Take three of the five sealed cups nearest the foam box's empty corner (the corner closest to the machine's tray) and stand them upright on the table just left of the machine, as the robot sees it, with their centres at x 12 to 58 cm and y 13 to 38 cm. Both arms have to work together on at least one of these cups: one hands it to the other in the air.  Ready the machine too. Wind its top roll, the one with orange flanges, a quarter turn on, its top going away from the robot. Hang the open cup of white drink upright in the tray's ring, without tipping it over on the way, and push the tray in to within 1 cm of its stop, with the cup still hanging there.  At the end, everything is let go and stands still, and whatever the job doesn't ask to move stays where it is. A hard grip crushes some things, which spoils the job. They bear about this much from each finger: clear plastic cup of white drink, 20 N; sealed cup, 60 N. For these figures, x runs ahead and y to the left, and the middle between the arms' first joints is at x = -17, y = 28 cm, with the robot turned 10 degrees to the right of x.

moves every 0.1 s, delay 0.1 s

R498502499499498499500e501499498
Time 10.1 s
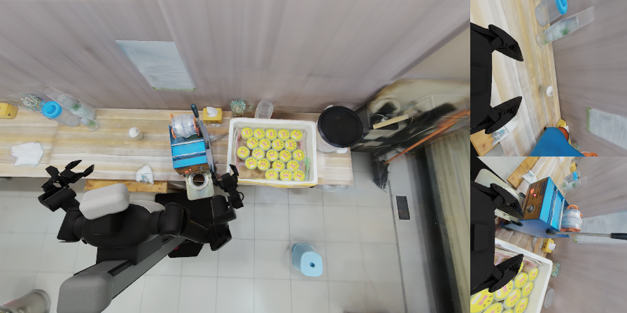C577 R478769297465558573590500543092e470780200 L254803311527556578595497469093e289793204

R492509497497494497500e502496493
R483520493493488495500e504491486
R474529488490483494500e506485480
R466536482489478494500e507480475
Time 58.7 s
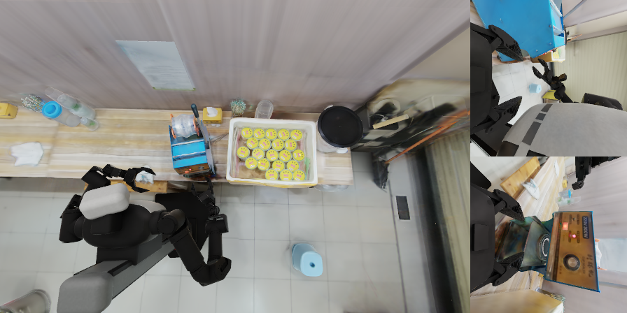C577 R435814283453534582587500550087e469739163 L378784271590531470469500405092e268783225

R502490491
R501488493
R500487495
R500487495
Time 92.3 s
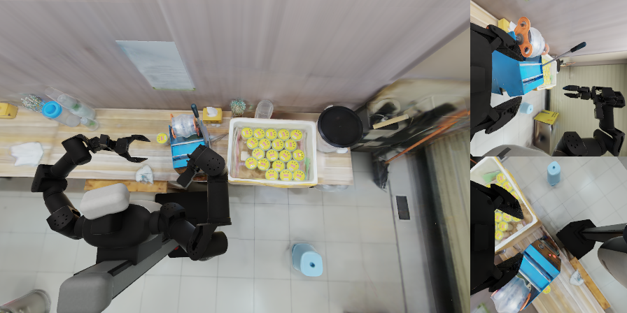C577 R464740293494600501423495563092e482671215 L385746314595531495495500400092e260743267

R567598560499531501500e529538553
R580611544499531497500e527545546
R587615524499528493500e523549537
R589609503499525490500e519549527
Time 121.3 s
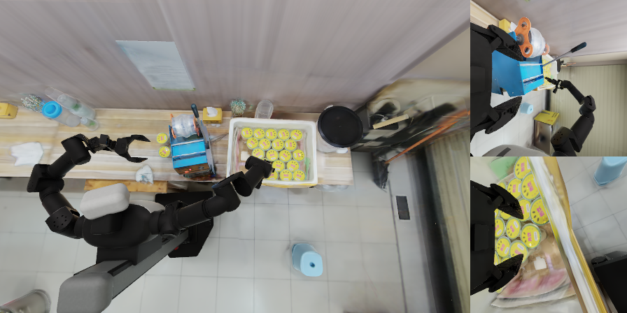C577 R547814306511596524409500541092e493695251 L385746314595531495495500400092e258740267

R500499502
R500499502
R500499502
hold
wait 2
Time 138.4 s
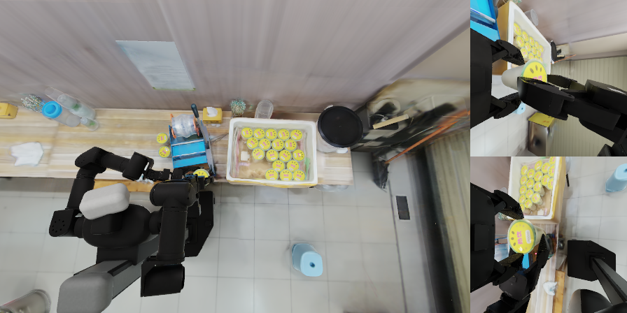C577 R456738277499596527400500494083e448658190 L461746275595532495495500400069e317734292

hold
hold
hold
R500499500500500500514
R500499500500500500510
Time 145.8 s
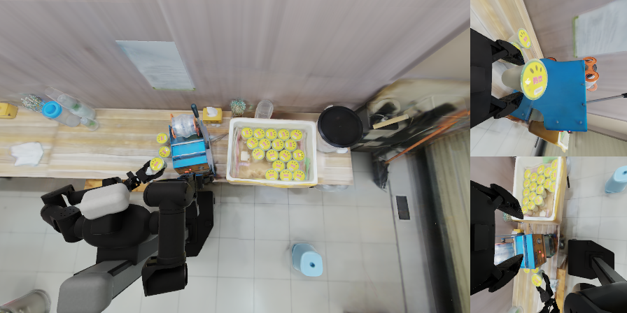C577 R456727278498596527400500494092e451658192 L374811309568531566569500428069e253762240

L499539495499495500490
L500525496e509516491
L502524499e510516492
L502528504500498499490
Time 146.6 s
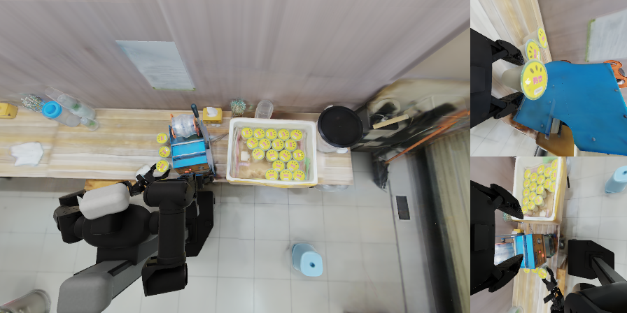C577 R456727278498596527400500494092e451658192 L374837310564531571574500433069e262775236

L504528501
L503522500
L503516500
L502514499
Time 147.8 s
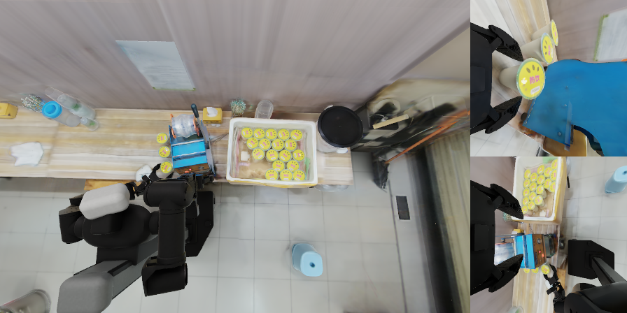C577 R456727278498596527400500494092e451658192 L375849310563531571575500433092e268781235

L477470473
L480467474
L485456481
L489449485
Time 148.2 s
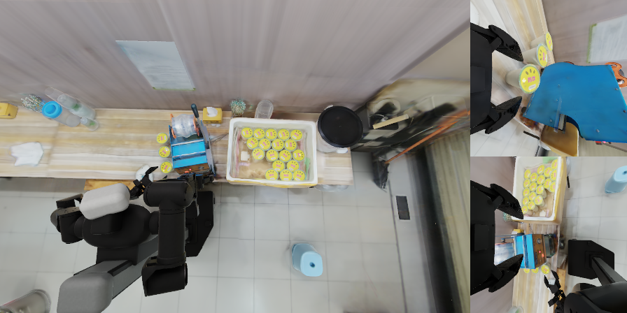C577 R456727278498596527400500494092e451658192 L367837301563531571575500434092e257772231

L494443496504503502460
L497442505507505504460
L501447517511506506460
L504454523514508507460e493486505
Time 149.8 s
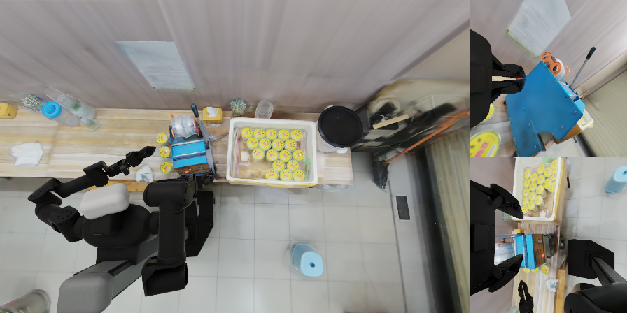C577 R456727278498596527400500494092e451658192 L373780330581519556529570435000e250752247

L506468529515508508500
L506469528515508509500
L506469529515508509500
L506468529514508508500e513498521
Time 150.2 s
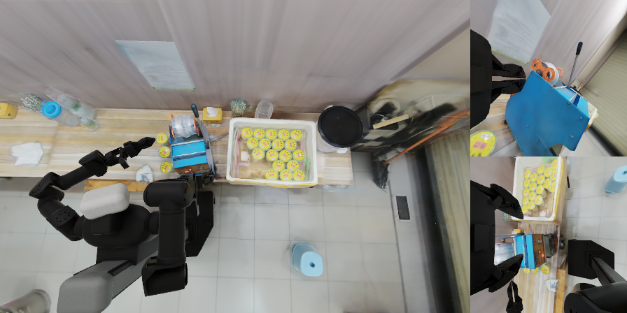C577 R456727278498596527400500494092e451658192 L376769340585519549512585448000e253750255

L505468529514507508500e515498522
L505468530515507508500
L506468529515508508500
L506469530515508508500
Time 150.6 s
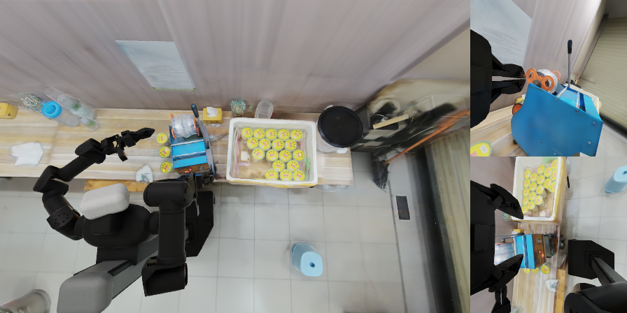C577 R456727278498596527400500494092e451658192 L379757350588520542495594465000e259748264

L503480520509504505500
L499491509
hold
hold
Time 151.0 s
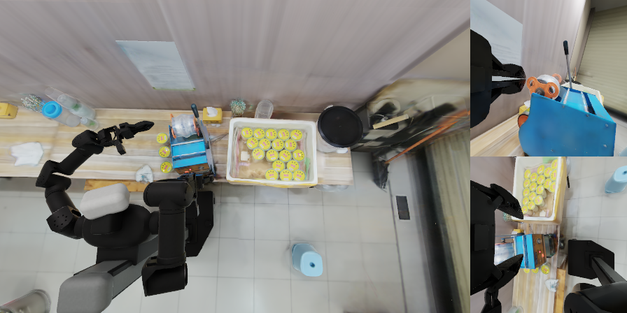C577 R456727278498596527400500494092e451658192 L381751357589521540488596476000e263745270

hold
L514500500
L529501500
L540501497
L528502497
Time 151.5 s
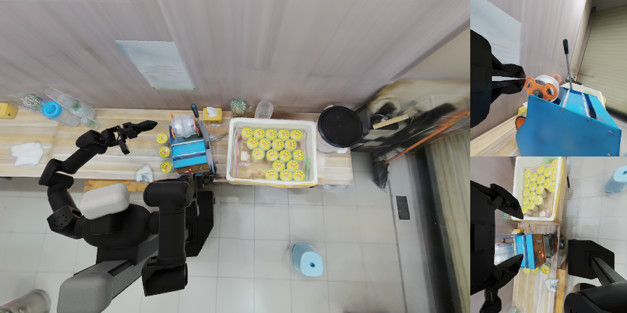C577 R456727278498596527400500494092e451658192 L385751357589521541488596476000e266746272

L527501499
L531501502
L527501499
L522501501
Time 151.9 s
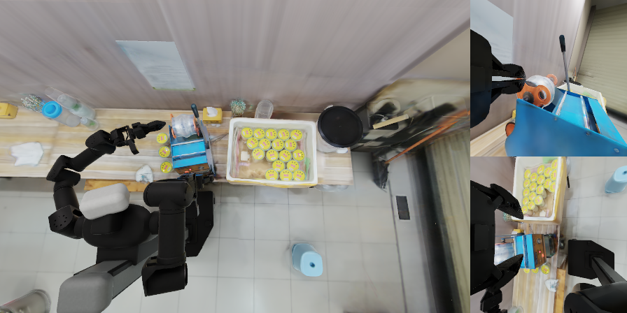C577 R456727278498596527400500494092e451658192 L399751357589521540488596476000e274747277

L522501506
L517502513
L507504520
L498508526e515503506
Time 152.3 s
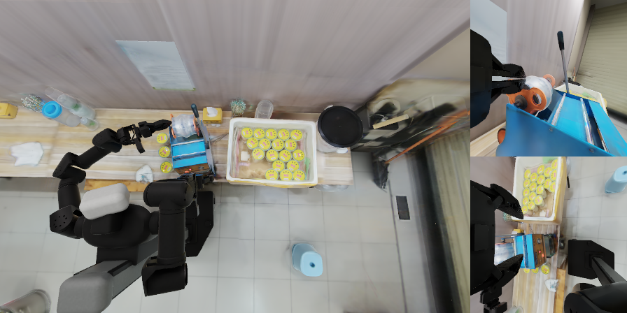C577 R456727278498596527400500494092e451658192 L406752360590521539488596476000e280748281

L497511525e515504506
L496517524
L496521522
L497525517
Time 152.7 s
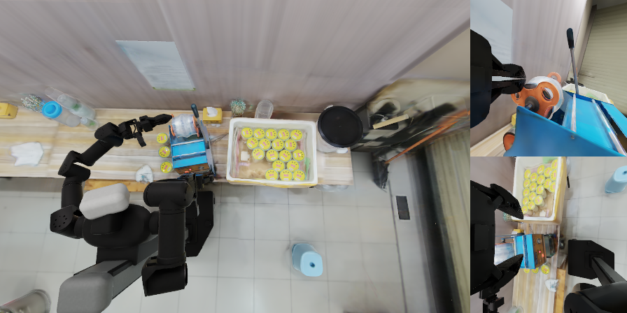C577 R456727278498596527400500494092e451658192 L404755370589520540489597476000e286748283

L498527513
L499530509
L500532506
L501530501
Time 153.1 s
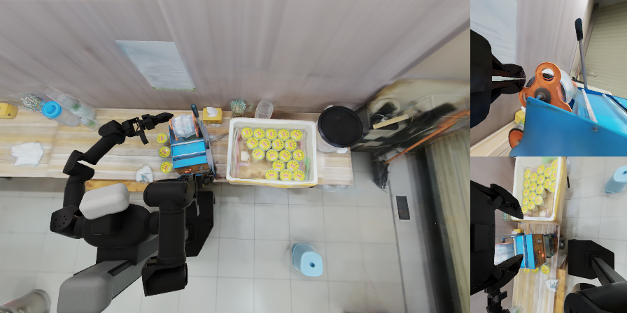C577 R456727278498596527400500494092e451658192 L403764375589520540489597477000e290749285

L502526498
L502520496
L502517496
L502511497
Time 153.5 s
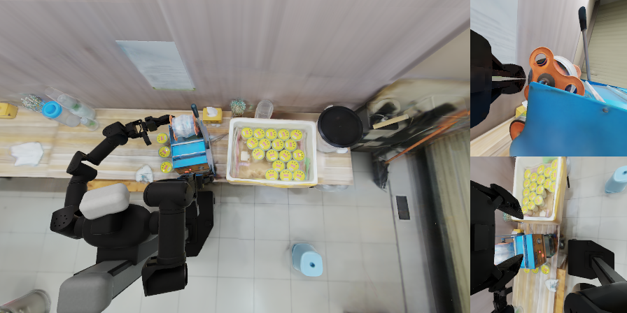C577 R456727278498596527400500494092e451658192 L403773376589521540489596476000e292752284

L502506497
L495498497
L487493497
L474494495
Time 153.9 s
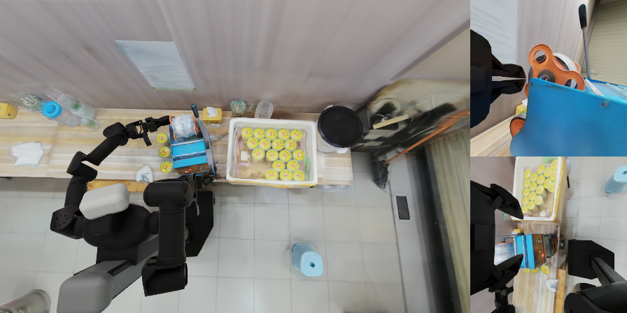C577 R456727278498596527400500494092e451658192 L402774375589521540488596476000e291752284

L465497495
L470500496
L472497493499499500540
L470491489500500500540
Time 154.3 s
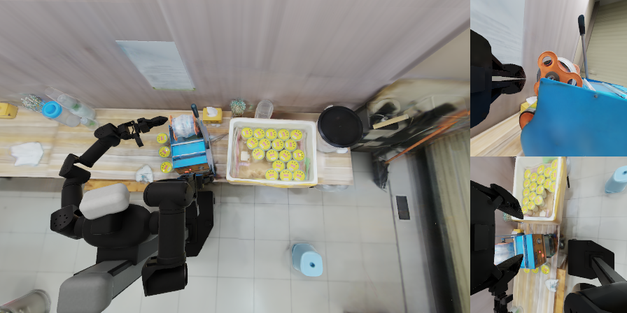C577 R456727278498596527400500494092e451658192 L392772373589521540488596476000e283751281

L472492492500500500540
L477481486500500500540e476500484
L479468478500500500540e470497480
L478456475501499499540
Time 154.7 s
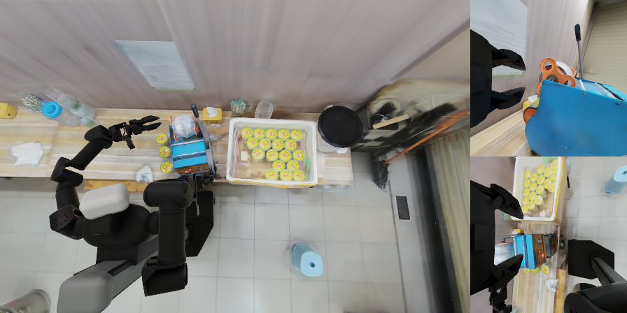C577 R456727278498596527400500494092e451658192 L382769369589522539487596475047e274751276

L479456474501500499531
L489474483500500500518
L495491495501500500508
hold
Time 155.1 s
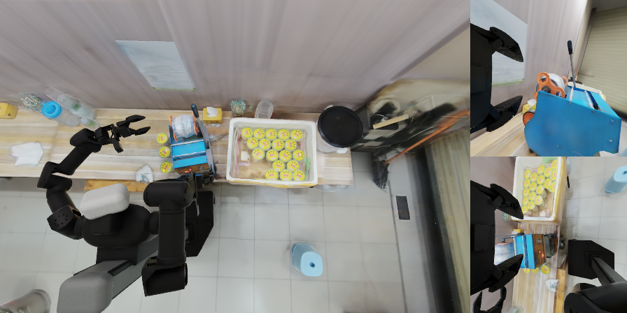C577 R456727278498596527400500494092e451658192 L375753360589521540489596476091e263747269

hold
hold
hold
hold
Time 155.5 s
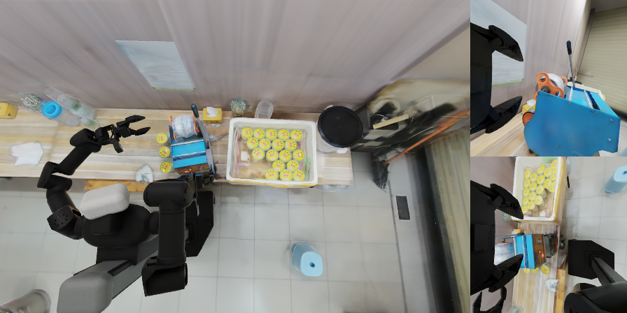C577 R456727278498596527400500494092e451658192 L375753360590520540489596476092e263747269

hold
hold
hold
hold
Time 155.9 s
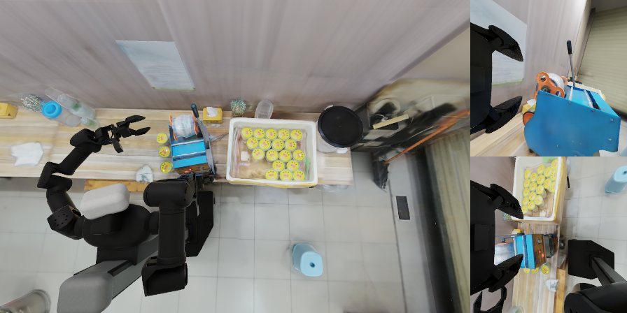C577 R456727278498596527400500494092e451658192 L375753360589521540489596476092e263747269

hold
hold
hold
hold
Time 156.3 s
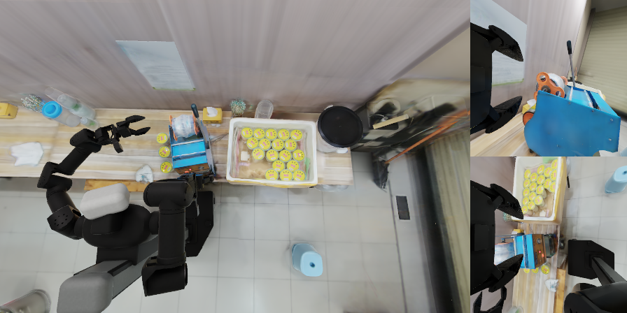C577 R456727278498596527400500494092e451658192 L375753360589520540489596476092e263747269

hold
hold
hold
hold
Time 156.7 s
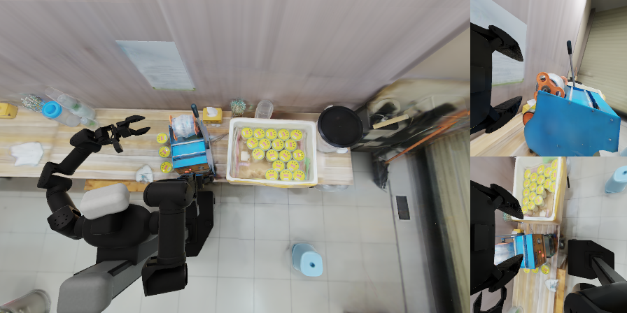C577 R456727278498596527400500494092e451658192 L375753360589520540489596476092e263747269

done
